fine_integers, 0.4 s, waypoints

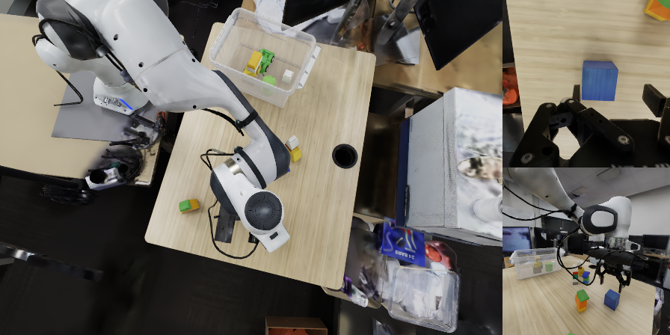R 543 -442 84, -2 -3 -100, 4 100 -3, 79. Camera 531 -458 876, -3 22 -98, 99 12 0
54328,-44181,8419,-592,-31163,415,7881

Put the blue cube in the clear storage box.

54736,-45478,8077,-1186,-31338,51,7860
